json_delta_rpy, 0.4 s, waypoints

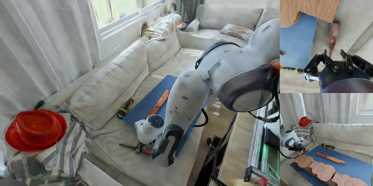R 538 304 53, 30 10 -95, -34 94 -1, 61. Camera 261 548 856, 49 -54 -68, -78 -62 -7

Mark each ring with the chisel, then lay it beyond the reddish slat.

{"arm": {"position": {"x": 10.5, "y": 2.3, "z": -40.6}, "rotation": {"roll": 1.7, "pitch": -1.3, "yaw": -0.7}, "grip": 0.68}}
